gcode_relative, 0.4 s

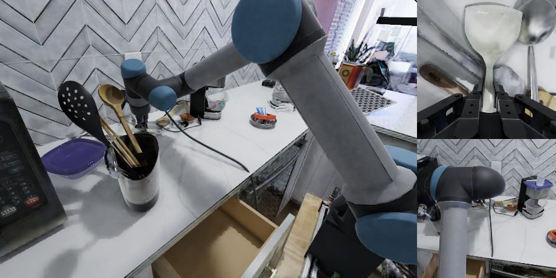R 776 198 36, 29 -20 -94, 64 -68 34, 13. Camera 75 566 464, 57 -63 -53, -72 -70 6

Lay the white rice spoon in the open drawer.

G91 G1 X-26.4 Y1.3 Z57.4 A-0.2 B5.2 C-2.0 S0.0
